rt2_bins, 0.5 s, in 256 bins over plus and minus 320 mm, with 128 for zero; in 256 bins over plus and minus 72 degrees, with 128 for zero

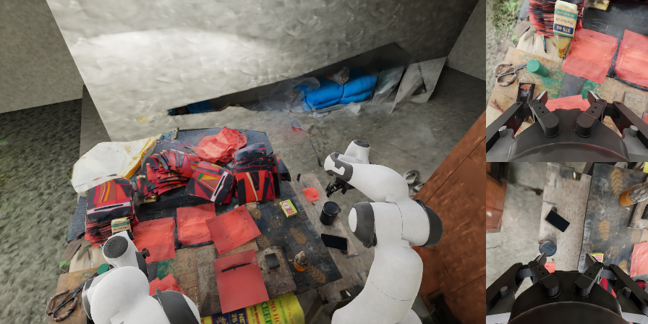R 572 -500 209, -1 9 -100, -12 99 9, 85. L 445 488 194, 31 16 -94, 33 -94 -5, 85. Camera -100 149 1194, 71 -17 -69, -23 -97 0

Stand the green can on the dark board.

0 128 128 128 128 128 128 0 131 164 119 126 125 147 0
